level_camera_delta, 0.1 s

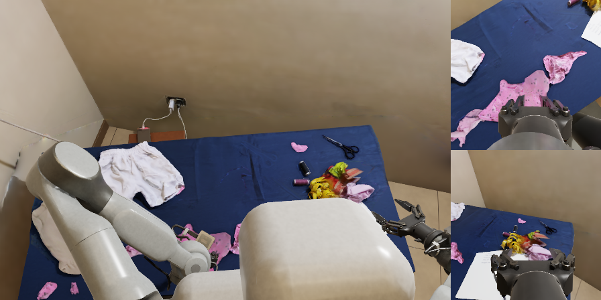R 475 1077 338, -38 58 72, 90 4 44, 89. L -72 1156 223, 8 95 31, 88 8 -47, 38. Camera 1264, -1 90 44, 100 1 0

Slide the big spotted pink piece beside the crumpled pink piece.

L492494496500500500501
